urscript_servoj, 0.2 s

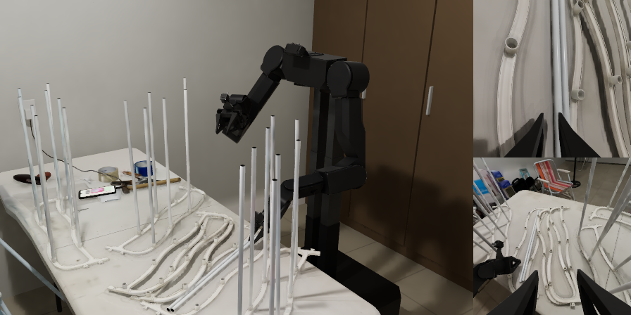R joints -28 19 45 -126 -22 -30 69, 413 -30 371, 74 46 -49, 50 -87 -6, 42. L joints 7 -13 -15 80 45 31 -36, 455 228 39, 62 -8 -78, 38 -84 39, 16. Camera 1376 1486 921, -53 -78 -34, -83 56 0
servoj([-0.4875, 0.3339, 0.7858, -2.1920, -0.3824, -0.5205, 1.2098]) # right
rq_move(148) # right
servoj([0.1285, -0.2292, -0.2569, 1.4044, 0.7838, 0.5327, -0.6326]) # left
rq_move(215) # left

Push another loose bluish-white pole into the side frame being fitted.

servoj([-0.5071, 0.3453, 0.7663, -2.2091, -0.3838, -0.5165, 1.2048]) # right
rq_move(147) # right
servoj([0.1279, -0.1990, -0.2561, 1.4137, 0.7925, 0.5310, -0.6203]) # left
rq_move(216) # left
